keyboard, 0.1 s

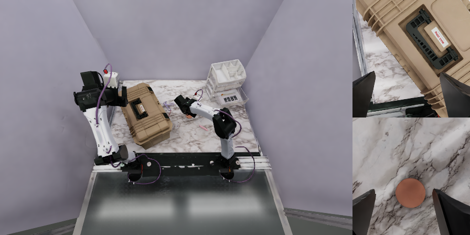R 120 879 569, 37 69 62, 80 9 -59, 77. L -305 582 437, 11 71 70, 99 0 -15, 86. Camera 953, 1 87 49, 100 -1 0

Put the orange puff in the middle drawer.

R> a1 f5 s2 l1
